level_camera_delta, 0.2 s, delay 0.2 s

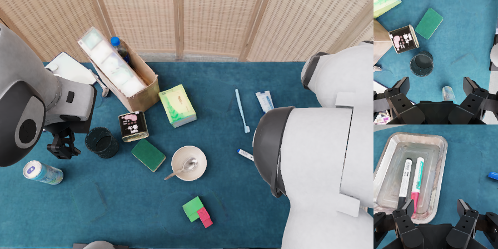R 461 756 226, -4 85 -53, -99 6 16, 70. L -257 548 189, -1 100 -2, -4 -2 -100, 85. Camera 847, 0 93 36, 100 0 0

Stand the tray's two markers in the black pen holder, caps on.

R548501480487505507499
